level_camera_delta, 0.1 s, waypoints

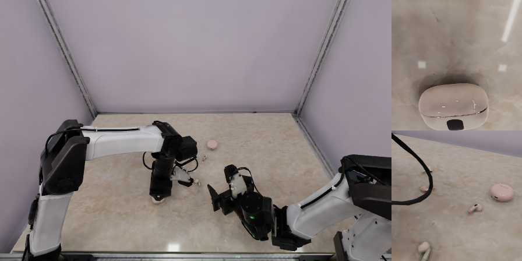R 78 559 370, -43 20 88, 89 -3 45, 89. L -141 612 382, -26 97 -3, 10 0 -100, 68. Camera 674, -1 67 75, 100 2 0

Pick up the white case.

R510496492511498485500 L498504500500492504499
